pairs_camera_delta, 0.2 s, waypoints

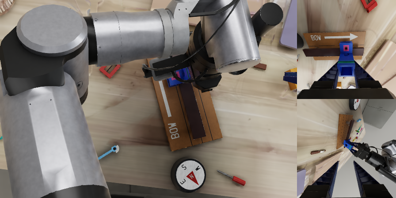R 294 -45 750, -92 -11 38, -39 21 -89, 50. L 100 -65 809, -12 16 98, -25 -96 12, 40. Camera 847, 12 -16 -98

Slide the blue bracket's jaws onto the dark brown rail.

R: position x=+0 y=+0 z=+0 grip=+1 | L: position x=+0 y=+0 z=+0 grip=-5
